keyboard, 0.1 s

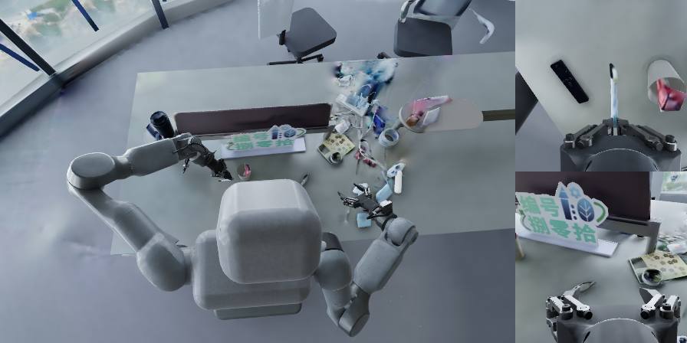R 403 1076 355, -37 58 73, 89 1 45, 89. L -135 1083 407, 50 85 -19, 20 10 97, 8. Camera 1292, -1 93 38, 100 1 0

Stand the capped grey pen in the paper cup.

L> d21 r1 w7 k1 q4 l7 x8
